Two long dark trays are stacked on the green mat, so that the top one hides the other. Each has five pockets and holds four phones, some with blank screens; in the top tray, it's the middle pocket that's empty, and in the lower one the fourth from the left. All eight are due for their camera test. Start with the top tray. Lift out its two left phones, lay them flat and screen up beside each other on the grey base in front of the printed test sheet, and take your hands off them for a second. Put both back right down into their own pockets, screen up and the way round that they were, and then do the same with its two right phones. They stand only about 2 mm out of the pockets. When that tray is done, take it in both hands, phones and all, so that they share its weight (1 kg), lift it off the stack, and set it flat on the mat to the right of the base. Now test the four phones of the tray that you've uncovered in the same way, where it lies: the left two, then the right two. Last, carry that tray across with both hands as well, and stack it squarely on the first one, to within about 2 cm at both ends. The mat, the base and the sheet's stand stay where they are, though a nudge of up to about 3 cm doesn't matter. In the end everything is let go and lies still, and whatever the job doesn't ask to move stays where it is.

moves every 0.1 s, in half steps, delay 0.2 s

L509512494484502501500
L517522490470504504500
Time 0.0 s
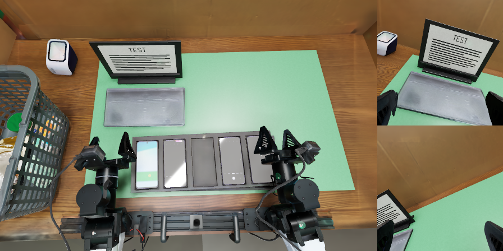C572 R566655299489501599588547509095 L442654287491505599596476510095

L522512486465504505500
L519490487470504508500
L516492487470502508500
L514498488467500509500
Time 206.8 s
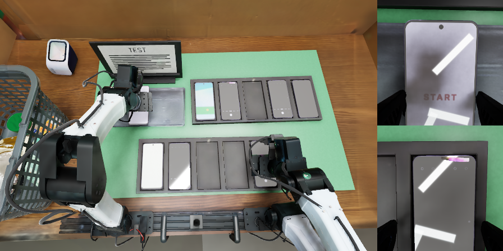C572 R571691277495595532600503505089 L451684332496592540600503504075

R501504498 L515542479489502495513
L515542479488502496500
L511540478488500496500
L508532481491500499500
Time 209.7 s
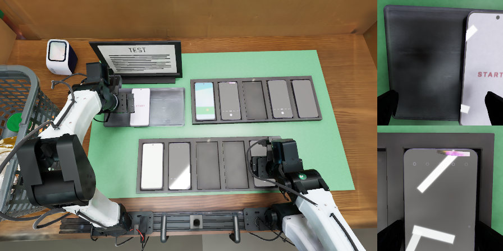C572 R572695276496595532600502506076 L435681327498595531600500505094

R501484508502498501490 L493472510507500500500
R500474514504498501490 L495486507
R500474517
R500466517
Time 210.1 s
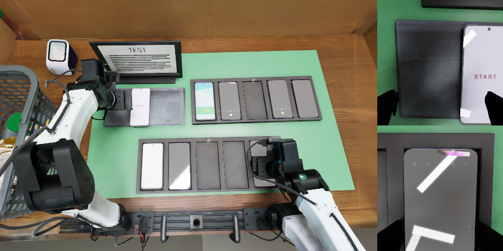C572 R572695276496595532600502506076 L434677329498594535600501504094

R500460517506498502490
R500462517506498502490
R500462517506498502490
R501460513506498502490
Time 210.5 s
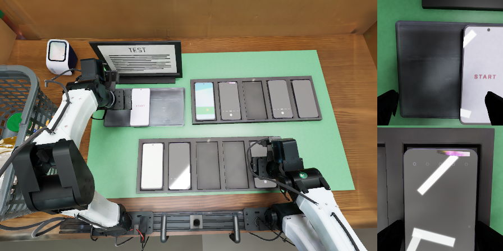C572 R572694275497595529600502506076 L433676329498594535600501504094

R500464514506498502490
R500462514508498503490
R500456517509498501490
R500454517509498501490
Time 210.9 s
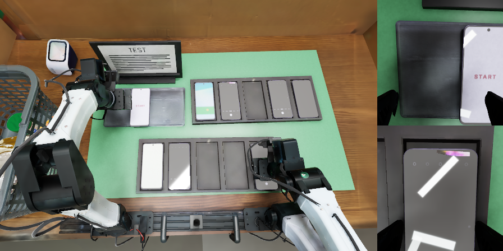C572 R572693273497596526600501506075 L433676329498594535600501504094

R498456523510498503490
R499462526512498504490
R497466525512498504490
R498466523512498504490
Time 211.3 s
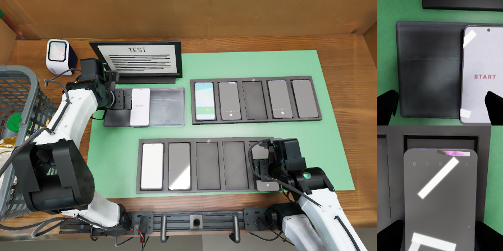C572 R573691272497597525600501506075 L433676329498594535600501504094

R498466523512500504490
R498468523510500503490
R498474520509498501490
R497486510
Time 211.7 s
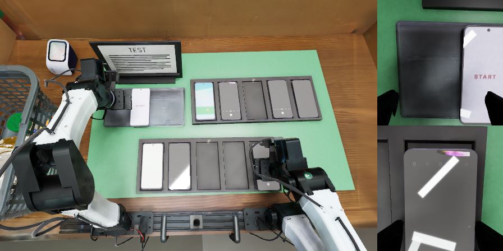C572 R573690273497596527600501506075 L433676329498594535600501504094

R499494504
R499496502
hold
hold
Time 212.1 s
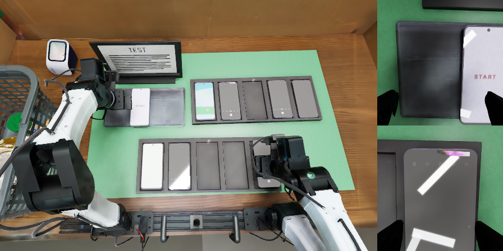C572 R573688275497595530600501507075 L433676329498594535600501504094

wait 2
R477488515
R453476528
R438468539
R438482542500510500490
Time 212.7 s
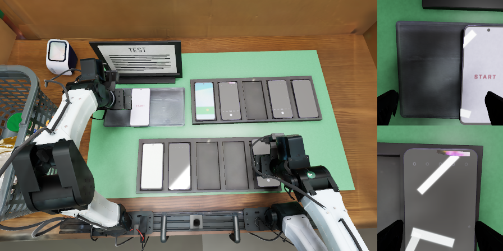C572 R570686277495595530600502509075 L433676329498594535600501504094

R440496543500514497490
R438502547501514496490
R457504533502514497490
R457502536502514497490
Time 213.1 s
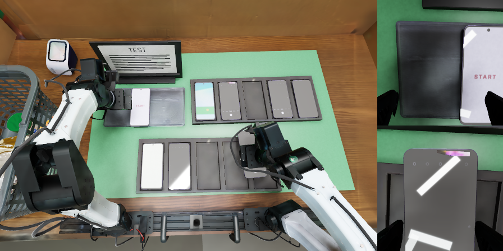C572 R558683284493596528599504512075 L433676329498594535600501504094

R449504540503512495490
R435504550503510495490
R453504535503510495490
R456504535503510495490
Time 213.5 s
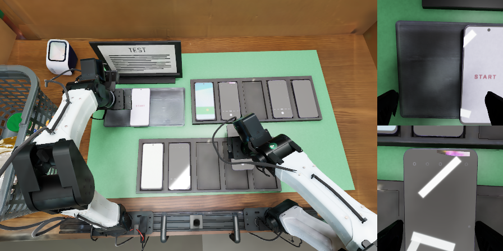C572 R548683290494596528599504509075 L433676329498594535600501504094

R448504539503508495490
R435506547503506495490
R452508537503506495490
R452506537503508495490
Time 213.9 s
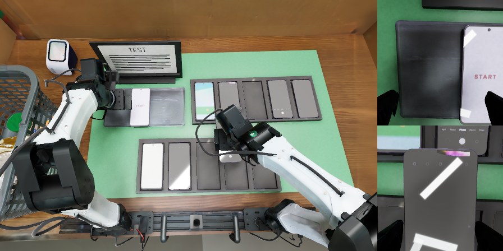C572 R538682296494596528600504508075 L433676329498594535600501504094

R445506540503508495490
R433508543503506495490
R453510528502506494490
R456512528503506492490
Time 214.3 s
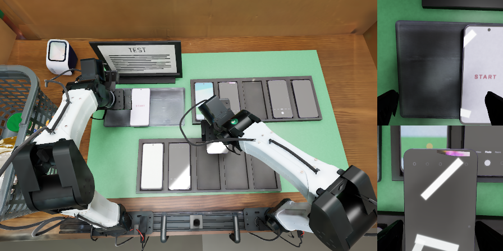C572 R528682303493595529600505508075 L433676329498594535600501504094

R450510533503506492490
R434510544503504492490
R452512530502504494490
R452514530502506494490
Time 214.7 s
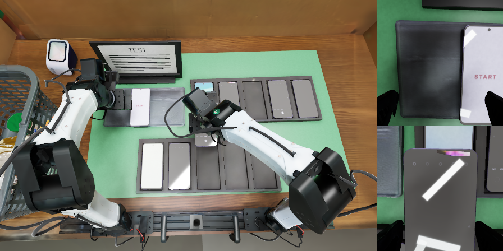C572 R518682309494596529600505507075 L433676329498594535600501504094

R447514533503506492490
R430514544505506493490
R450516529503504492490
R452516527503504492490
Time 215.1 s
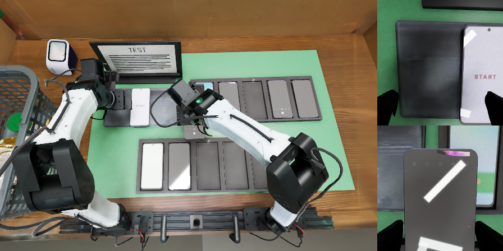C572 R508682316494596529600505507075 L433676329498594535600501504094

R447514533503504492490
R430514544505504493490
R448518529503504492490
R451534524502504494490
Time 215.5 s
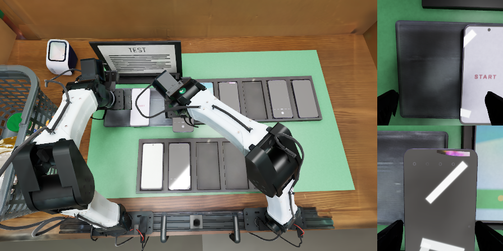C572 R498681322494596529600504506075 L433676329498594535600501504094

R450546526500506493490
R446554528500504493490
R457552516501504491490
R477556501501504491490
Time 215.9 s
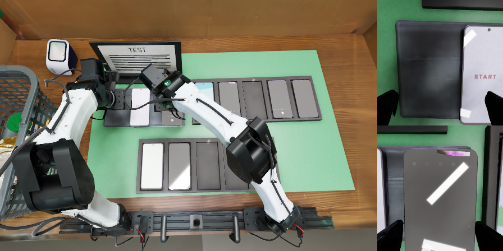C572 R489684328494596528600505506075 L433676329498594535600501504094

R492552494502504494490
R499550494502504494490
R506558487500504490490
R513556482496504488490
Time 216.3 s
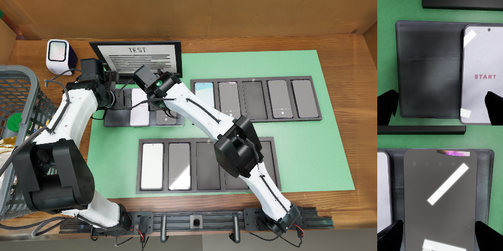C572 R484689330493595529600506506075 L433676329498594535600501504094

R510556485498502489490
R506556487498502489490
R506558487499502487490
R507546490499502487490
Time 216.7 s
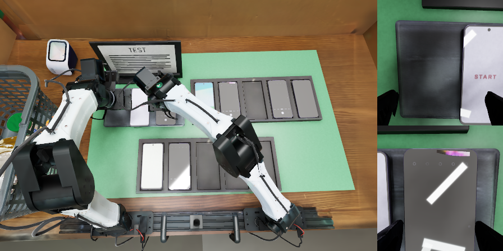C572 R483691331492595529600506505075 L433676329498594535600501504094

R507534493501502488490
R507528493501502488490
R507526493503502490490
R506526492503502490520
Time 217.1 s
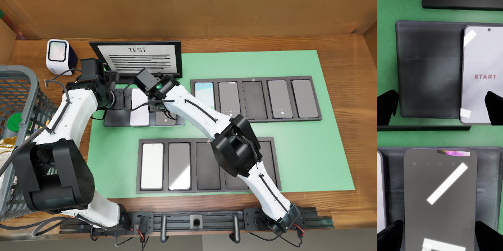C572 R483693331493595529600506505075 L433676329498594535600501504094

R506526492503502490520
R506526492503502490513
R504526491501502491500
R504526491500502493500
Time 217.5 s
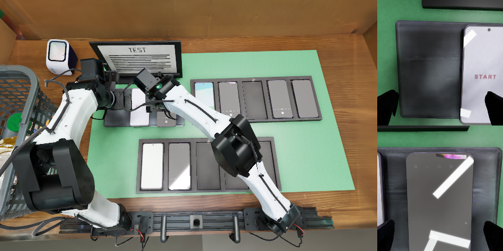C572 R484693331494595530600505505094 L433676329498594535600501504094

R506526492497502493500
R510528493496502492500
R510524493496502495500
R507516493
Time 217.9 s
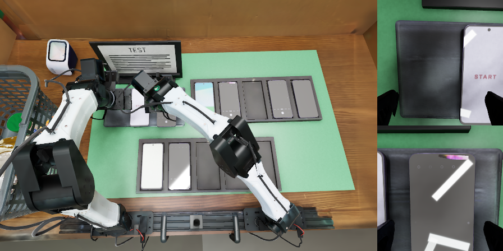C572 R483693331495595532600503505094 L433676329498594535600501504094

R502504497
R497496500
R497496500
R497496500
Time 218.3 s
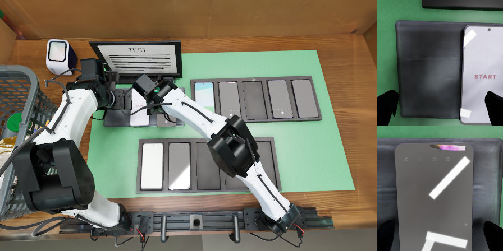C572 R485696330498595530600501504094 L433676329498594535600501504094

R497496500
R497496500
R497496500
R497496500
R497496500
R497496500
R495478504502498504500
R493462507504498505500
R495438504502500504500
R499414502500500500500
R491422509
R487454511505498506500
R495488504
R500496500
